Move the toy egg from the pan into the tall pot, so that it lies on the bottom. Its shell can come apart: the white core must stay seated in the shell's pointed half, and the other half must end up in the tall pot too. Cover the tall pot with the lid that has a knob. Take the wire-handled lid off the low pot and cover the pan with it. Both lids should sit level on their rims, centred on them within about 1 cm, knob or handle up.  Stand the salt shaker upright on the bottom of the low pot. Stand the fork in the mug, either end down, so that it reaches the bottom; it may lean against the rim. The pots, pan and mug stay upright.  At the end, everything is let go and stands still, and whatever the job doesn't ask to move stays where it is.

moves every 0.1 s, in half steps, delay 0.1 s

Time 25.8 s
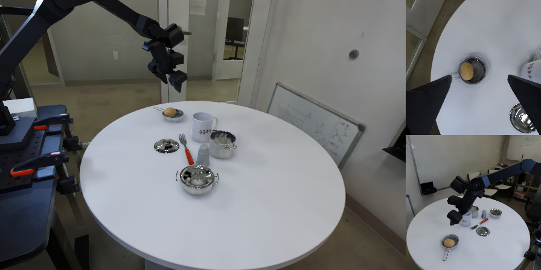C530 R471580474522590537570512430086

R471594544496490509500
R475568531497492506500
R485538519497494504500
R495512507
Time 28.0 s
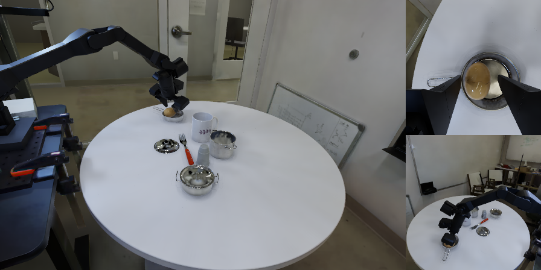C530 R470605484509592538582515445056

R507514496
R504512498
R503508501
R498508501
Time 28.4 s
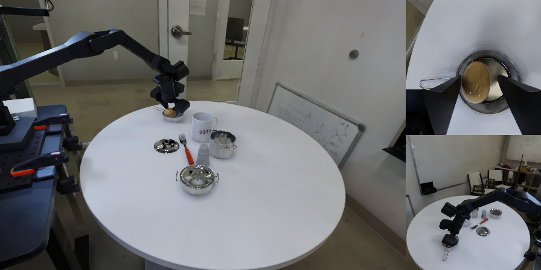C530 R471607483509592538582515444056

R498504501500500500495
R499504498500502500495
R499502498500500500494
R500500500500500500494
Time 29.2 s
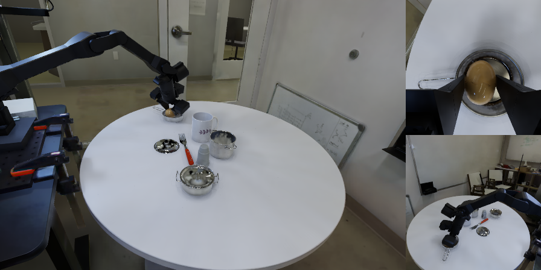C530 R471608483509592538582515444042

R501486497500500500507
R500470500
R510442488501506497500
R518426477502512495500
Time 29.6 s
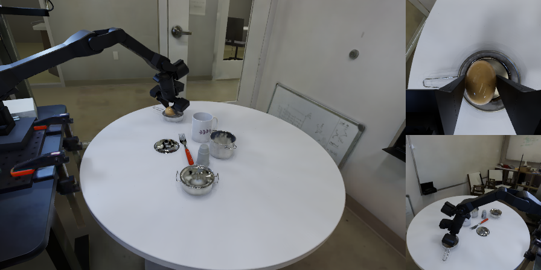C530 R471602482509592538582515444042

R532418454502522487500
R545414439502530483500
R550412431502534481500
R550412431502534483500
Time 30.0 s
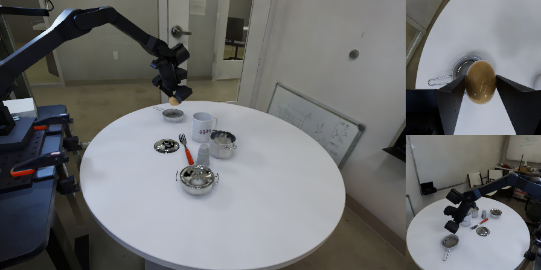C530 R479585472526589536571508430042

R548414432502532483500
R549414429502532481500
R544424437502528483500
R538430447503526485500
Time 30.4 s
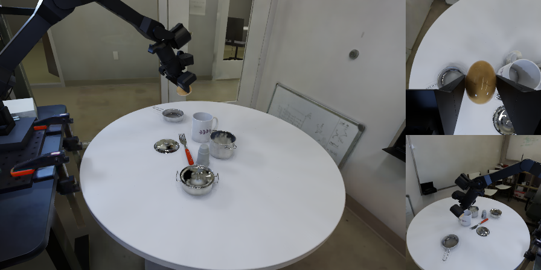C530 R489568458545584529555500416042

R521462471501514493500
R505488493
hold
hold
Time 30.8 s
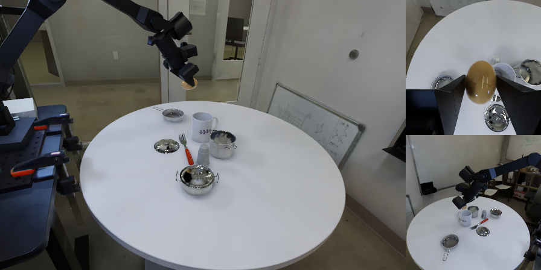C530 R492563455549583527549499413042

hold
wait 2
R521512480
R574546426
R625586359499500503500
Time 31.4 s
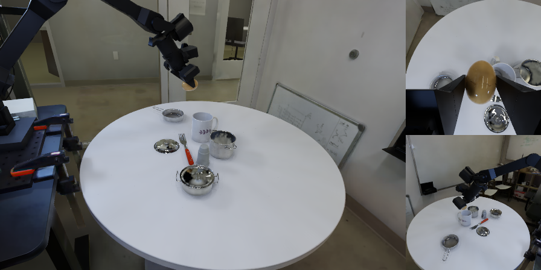C530 R495565452549583528550500413042

R639608311
R613602310500500500500
R570572365
R528528445
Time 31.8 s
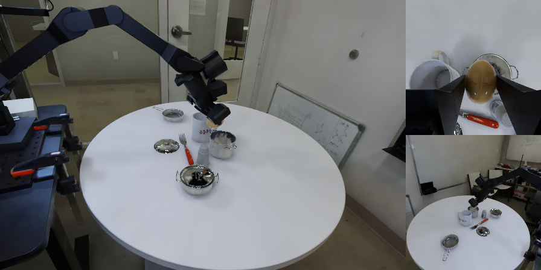C530 R519587414548584527549500413042

R504504495
R499498507
hold
hold
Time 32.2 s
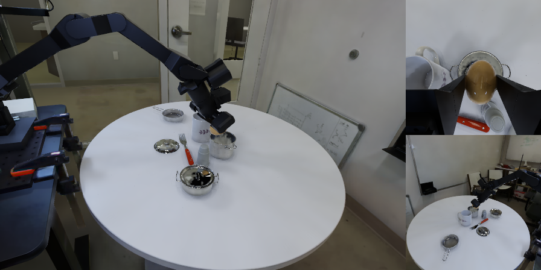C530 R520587414548583528550501413042

hold
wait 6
R507502505
R516502510
R519504510
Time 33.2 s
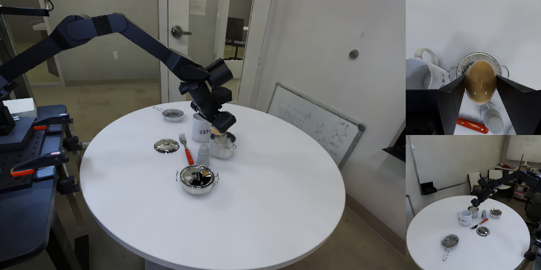C530 R522587415548583528550501413042

R518504509
R515510508
R514516509
R509522504
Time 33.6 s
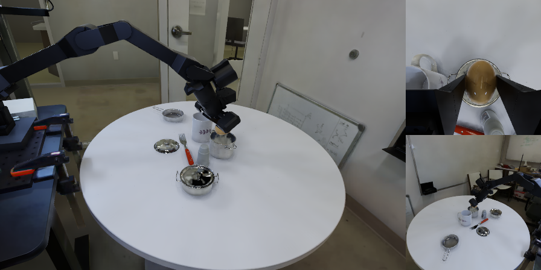C530 R525589417548583528550501413042

R505524502
R504522500
R503522501
R502524499
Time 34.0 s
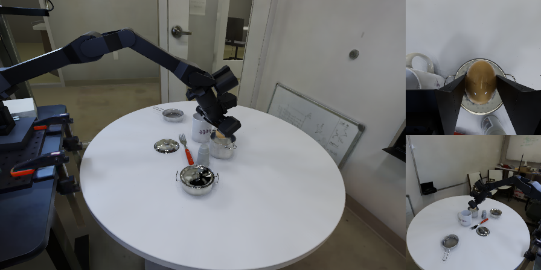C530 R526593417548583528550501413042

R500524500
R500524500
R499526498
R500518500
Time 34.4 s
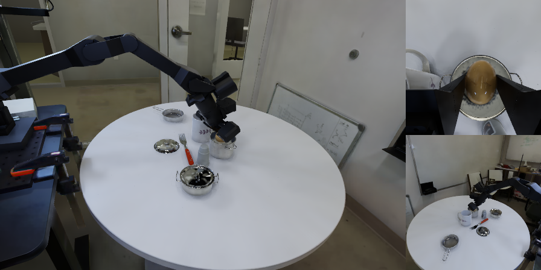C530 R525598417548583528550501413042

R500514500
R500508500499502498514
R500500500499502498509
hold
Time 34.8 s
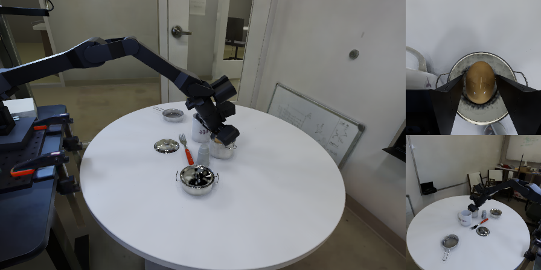C530 R525600417549583528549500413055

hold
hold
hold
hold
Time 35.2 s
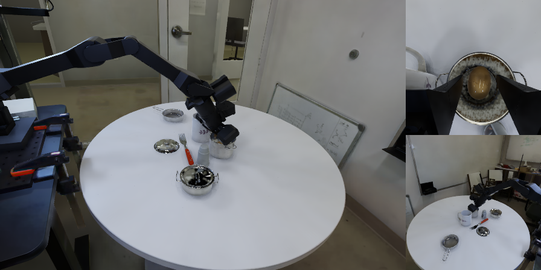C530 R525600417549583527549500413050

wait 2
R500486500
R500470500
R478444500500488500495
R457426500500478500495
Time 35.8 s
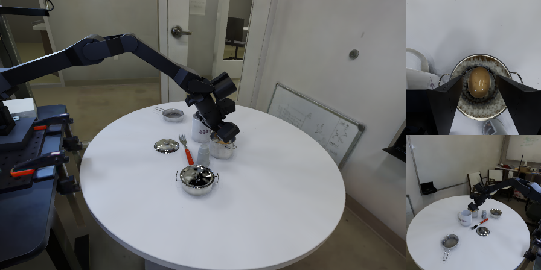C530 R524594417548583528550501413047

R436422502500470500494
R428422504498466501494
R456452502500478500495
R485482501500492500496
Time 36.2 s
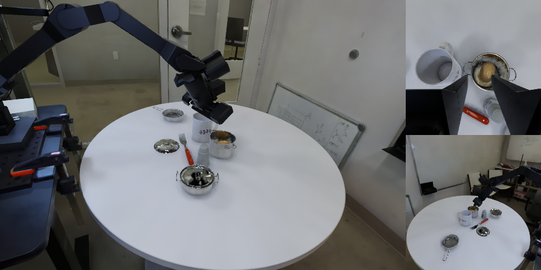C530 R514580418541583537566501425036

R499502498500500500494
hold
hold
hold
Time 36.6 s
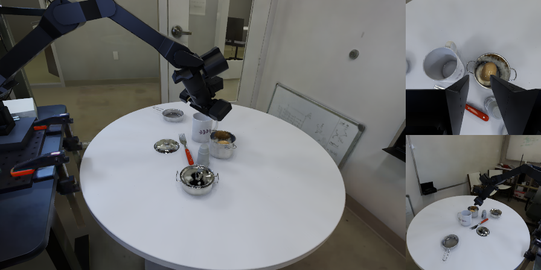C530 R513579418541583538567501426031

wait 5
R496504502
R484516504500496500500
R469530505498490501500
R454544506498486501500
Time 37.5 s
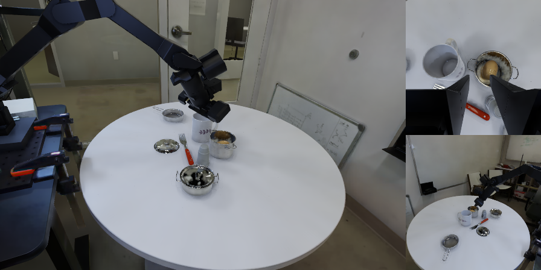C530 R510582418540583538569501428031

R438554510500484500500
R424558510500482500500
R414558508500482500500
R408554505498482501500
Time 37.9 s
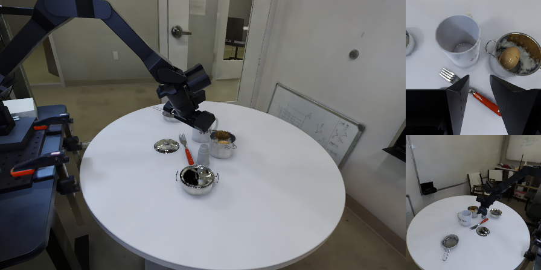C530 R495593420534584543577501436031

R406548501500482500500
R411540497500482500500
R419532497500484500500
R438522498500488500500
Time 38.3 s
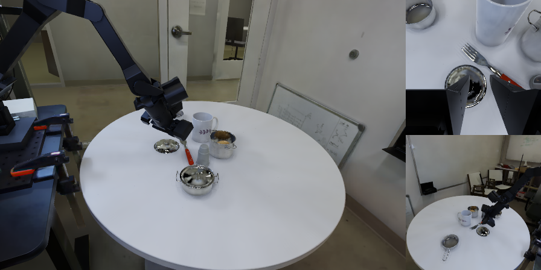C530 R477601419529584547584501446031

R463512499500494500500
R487504500
hold
hold
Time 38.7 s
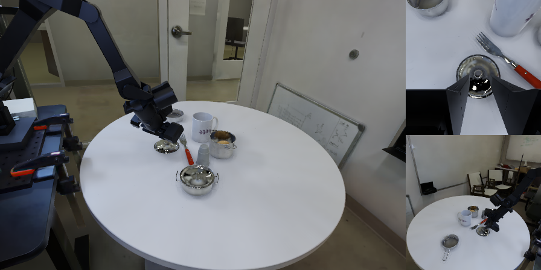C530 R472603419527584547586501449031

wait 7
R503506505
R506510511
R507516510
R506518508
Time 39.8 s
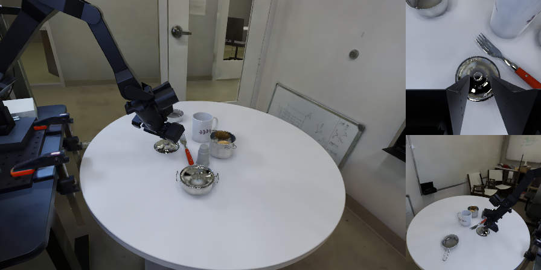C530 R473604421527584548586501449031

R505520506
R504518507
R502516504
R501512502
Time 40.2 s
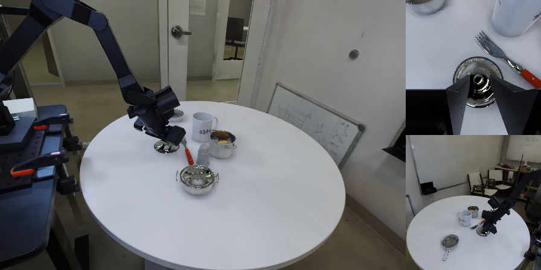C530 R474608422527584547586501449031

R500506500500502500494
R499502498500502500494
R499500498500500500488
R500502500500500500488
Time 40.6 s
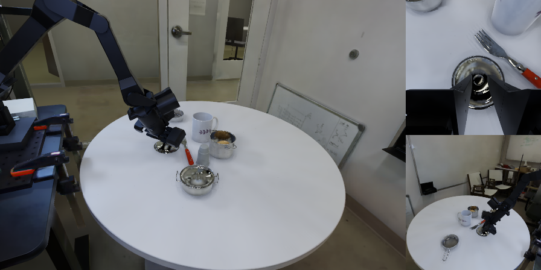C530 R474609422528584547586501448016

R500500500500500500491
R499500498500500500492
R499502498500500500493
R498502501501500502495
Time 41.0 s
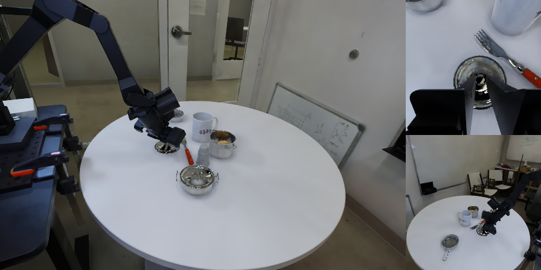C530 R474609422528584547586501448013

R500500500500500500495
R500490500500500500504
R498480501
R522452477500514500500
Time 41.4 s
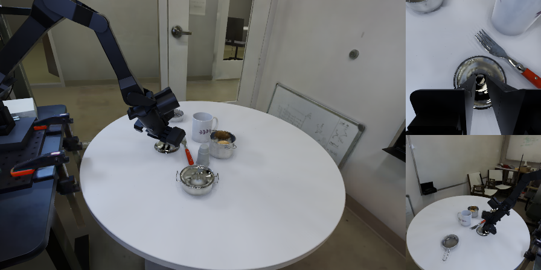C530 R474607422528584547586501448013

R544430455500530500500
R558416443502538499500
R558412443502538499500
R548418450500536500500
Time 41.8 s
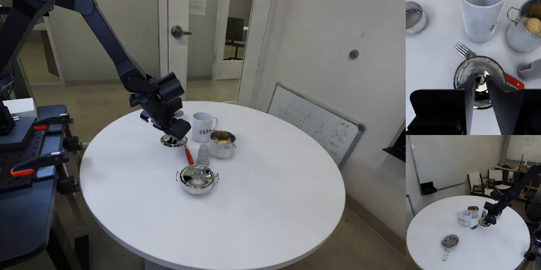C530 R484592412538583540572501430013

R540426456500536500500
R522458477500522500500
R508484494500508500500
hold
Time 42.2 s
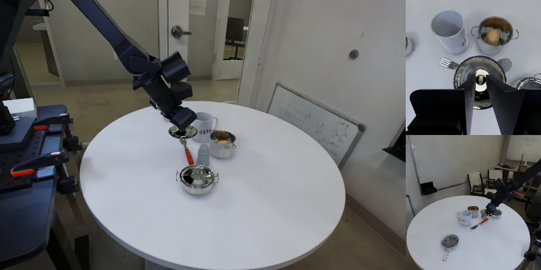C530 R489583407544584533559501419013

hold
hold
hold
R508500503500502500500
R532500506500510500500
